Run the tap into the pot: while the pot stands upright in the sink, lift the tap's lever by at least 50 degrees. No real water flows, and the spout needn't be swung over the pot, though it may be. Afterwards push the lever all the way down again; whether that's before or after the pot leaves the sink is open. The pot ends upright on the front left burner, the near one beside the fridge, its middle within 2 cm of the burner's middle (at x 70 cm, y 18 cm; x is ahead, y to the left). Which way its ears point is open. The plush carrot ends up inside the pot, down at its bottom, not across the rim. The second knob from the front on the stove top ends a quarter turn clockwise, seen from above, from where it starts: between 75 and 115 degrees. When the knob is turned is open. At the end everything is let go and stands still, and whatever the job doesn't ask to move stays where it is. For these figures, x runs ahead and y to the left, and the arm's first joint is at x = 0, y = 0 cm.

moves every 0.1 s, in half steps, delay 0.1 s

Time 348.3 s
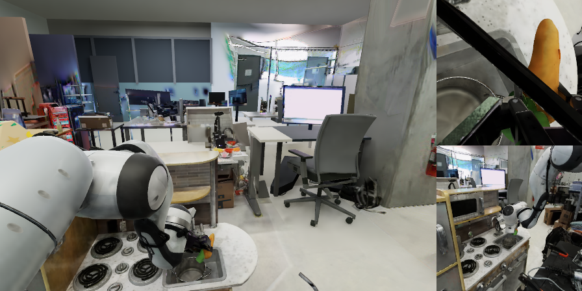C516 R490666436557574535580457459036e452537331

R460496461535592565490e511460489
R457492464535594562490e511460489
R456488468535596562490e511458489
R456486471533598560490e510458487
R457482475532600559490e510460487
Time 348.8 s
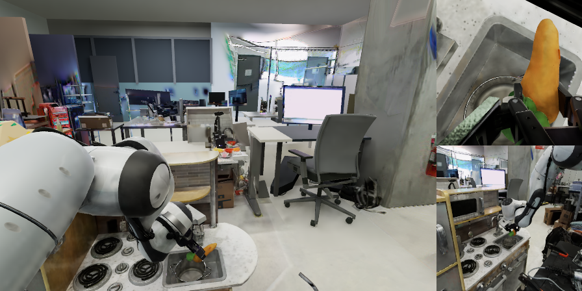C516 R483667433544587523555494417036e453536331

R459480479529600556490e510460487
R462476482527600555490e510460487
R464474485526600553490e510460487
R467470488523600551490e508460489
R472468489522598549490e507460487
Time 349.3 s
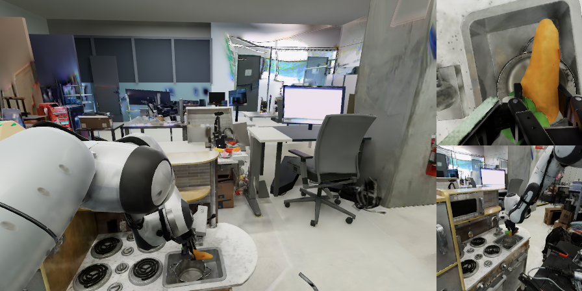C516 R475666433521596518487521403036e454533330

R476468490519594546490e507460487
R480468492516590544490e507462487
R484468490513586541490e507462487
R487468490512582539490e507464487
R490468490509578537490e507464487
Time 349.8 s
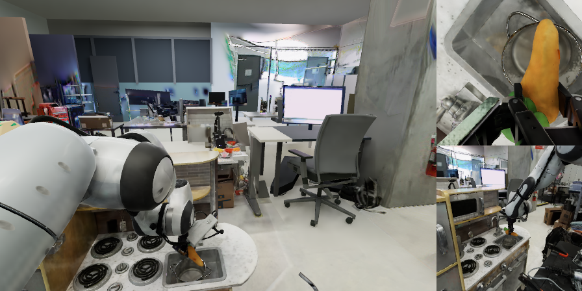C516 R472664434506598521437520425036e455531329

R491468489509572534490e507464487
R494468489506564531490e506464489
R496470487505558527490e504466487
R498472487503550523490e503468489
R500474486502542518490e503468489
